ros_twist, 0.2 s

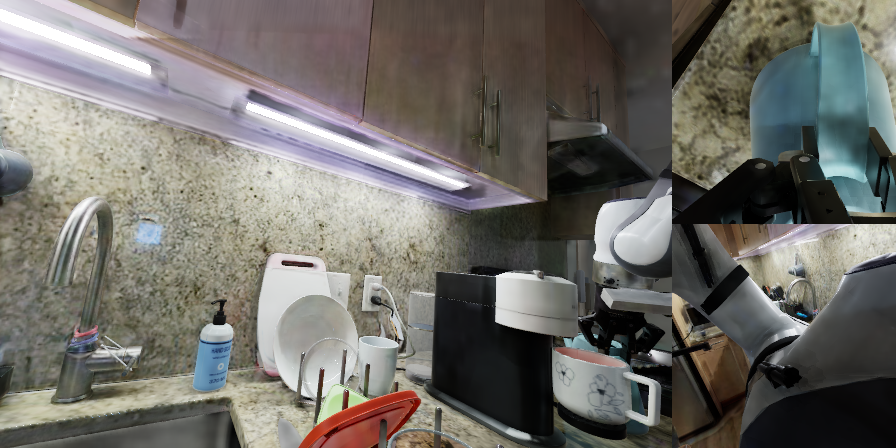R 440 -405 142, 7 -25 -97, 94 35 -2, 30. Camera 491 465 287, 67 -73 14, -74 -66 10

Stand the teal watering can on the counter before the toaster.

twist: {linear: {x: 0.000, y: -0.002, z: -0.001}, angular: {x: 0.00, y: 0.00, z: 0.00}}
gripper: {position: 0.000}
